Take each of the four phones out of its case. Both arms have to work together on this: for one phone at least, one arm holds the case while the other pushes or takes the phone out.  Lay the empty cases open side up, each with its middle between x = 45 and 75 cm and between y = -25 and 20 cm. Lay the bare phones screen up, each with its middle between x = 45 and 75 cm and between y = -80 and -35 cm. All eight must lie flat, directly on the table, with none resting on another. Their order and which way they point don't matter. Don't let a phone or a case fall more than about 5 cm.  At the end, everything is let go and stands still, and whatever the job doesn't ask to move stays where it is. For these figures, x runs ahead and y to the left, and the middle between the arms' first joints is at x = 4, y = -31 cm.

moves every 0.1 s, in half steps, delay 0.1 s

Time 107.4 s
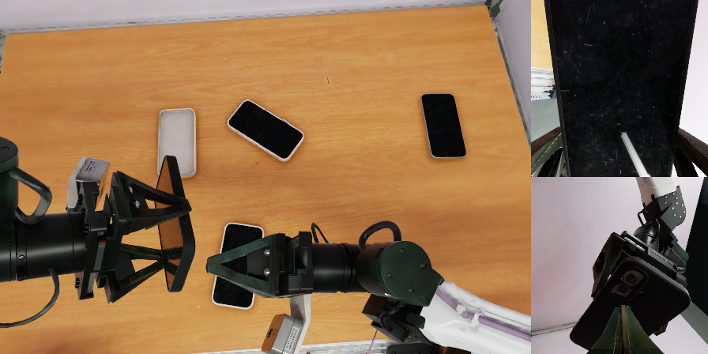C570 R484621269405470497530405494000 L476620277585550518533423555075

R497498500
R493498499
R484496499500498500500
R475496501500496500500
R469496501499494499500
R465496499
R473496496
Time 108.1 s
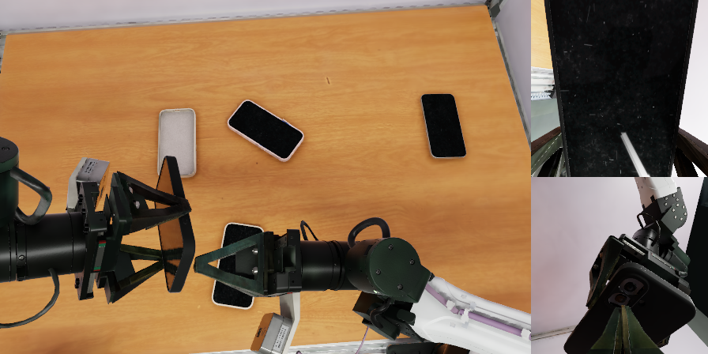C570 R479620269405469495531405495000 L476620277585550518533423555075

R480500498500496500500
R490504502
R494506503
hold
hold
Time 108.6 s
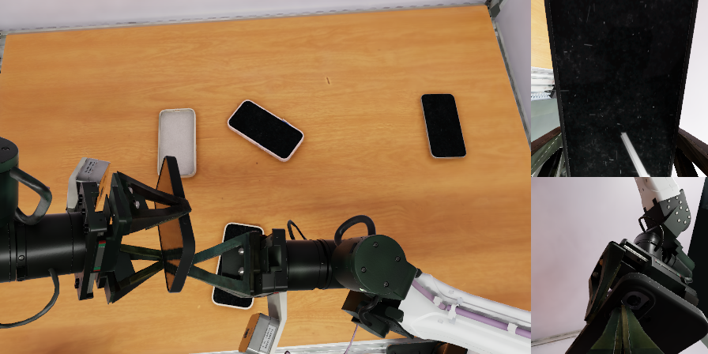C570 R477619269405470494531405495000 L476620277585550519533423555075

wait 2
R496500502
R492498500
R483494498501496501500
R476490496
R473490494501494501500
R472488492501494501500
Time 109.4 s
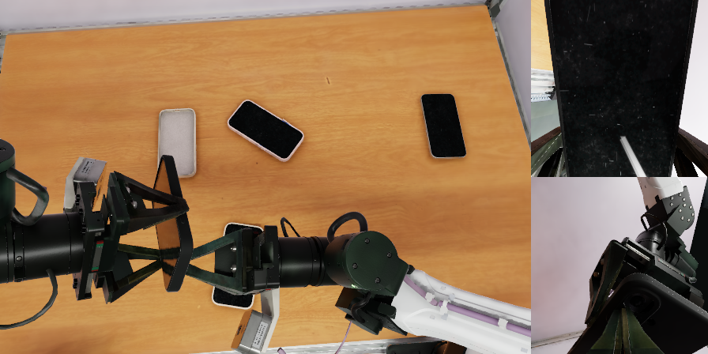C570 R474619270405470493531405496000 L475620277584550520533423554075

R474490492501494501500 L506500500
R483494495 L507498498
R482494496 L507498498
R480492498501496501500 L508498497497504497490
R476490496 L508496497497504497490
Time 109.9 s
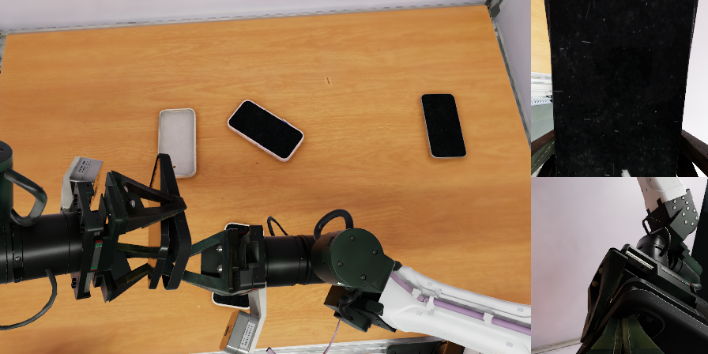C570 R471619269405470491531405496000 L474620278583551522533423554075

R476488496 L510496496496506496490
R480488495 L514496494494508494490
R484486493 L517494491493508493490
R486486492 L520494491493510493490
R486486492 L520494491493510493490
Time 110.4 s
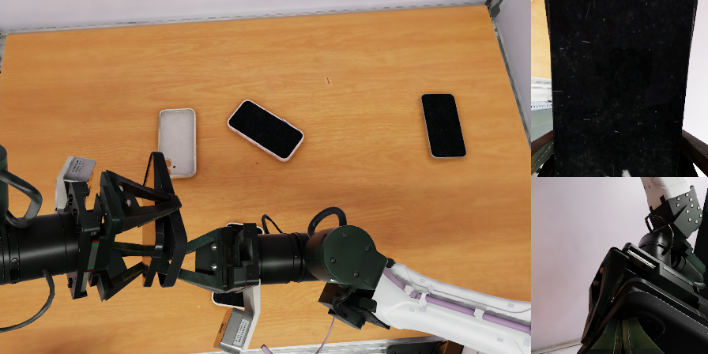C570 R469619270405470490530405496000 L473620279582552524534423554075

R486486492 L520494491493510493490
R487486490 L520494491493510493490
R487486490 L520492491494510492490
R487486490 L520492491494510492490
R487486490 L520492491494510492490
R487486490 L521494490493510493490
R487486490 L520492491494510492490
R487486490 L520492491494510492490
R487486490 L521492490494510492490
R497488492 L521492490494510492490
R507490493500500503500 L520492491494510492490
R530496495501502501500 L520492491494510492490
R554502496500506500500 L520492491494510492490
R574508498500510500500 L520492491493510493490
R584516502500512500500 L510496496494504494490
R564522508499512499500 L499498507
R544526512497512497500 L495500511504492501490
R533532518491516495540 L501514525509488503490
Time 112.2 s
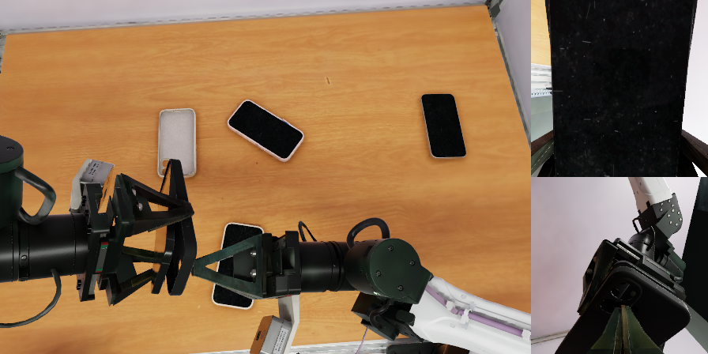C570 R481619269405468495532405494000 L476620276585550516534424556075

R533538526486522492540 L505528538513482507490
R542548540479530491540 L510546556519474509490
R545556551474536489540 L510552570526466511490
R547568561470542488540 L509550583533458512490
R546574568467544485533 L508542593537454510490
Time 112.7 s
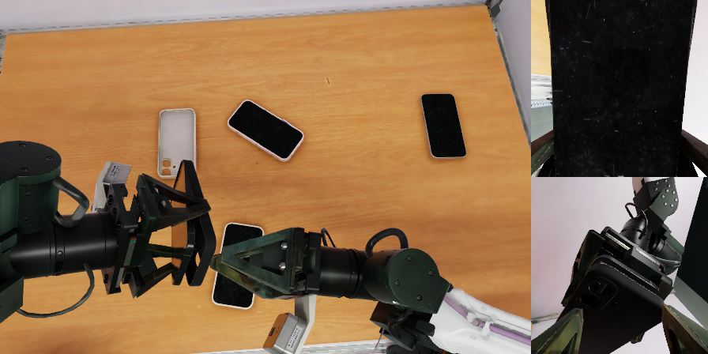C570 R487624273405471511529404496079 L480631281582553522533425557075

R544576572466544487513 L507532600541452509490
R544576575464544488507 L506526607544450506490
R543578577464544488500 L504522612545448507490
R543580574464544488500 L506522613545448507490
R541576573464544488500 L506522616545448507490
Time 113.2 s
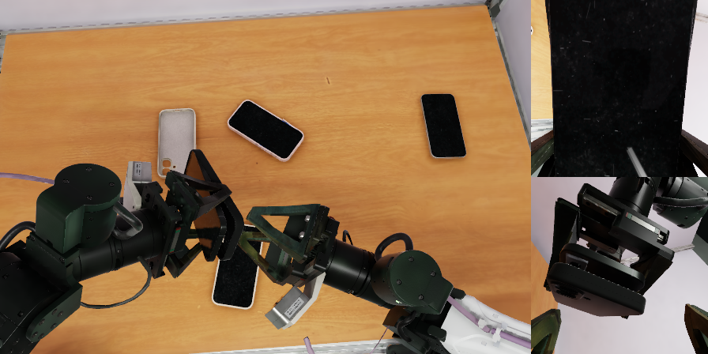C570 R494635285410482538522403506091 L484644292572555541530421553075

R539578573466544490500 L503522619545446507490
R536580573466544490500 L499520617547446506490
R533582570466542490500 L497510613547446503490
R527564550473532494500 L492490595544454500490
R524548542477528498500 L489480587540456499490
